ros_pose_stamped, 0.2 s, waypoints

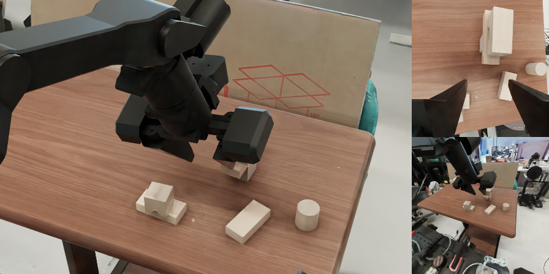R 536 -86 81, 33 -18 -93, -1 -98 19, 55. Camera 24 -326 615, 68 32 -66, 43 -90 0
pose: {position: {x: 0.5364, y: -0.0858, z: 0.0810}, orientation: {x: 0.982, y: 0.013, z: 0.166, w: 0.093}}
gripper: {position: 0.0549}

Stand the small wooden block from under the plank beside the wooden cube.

pose: {position: {x: 0.5131, y: -0.0627, z: 0.0756}, orientation: {x: 0.983, y: 0.042, z: 0.170, w: 0.060}}
gripper: {position: 0.0547}
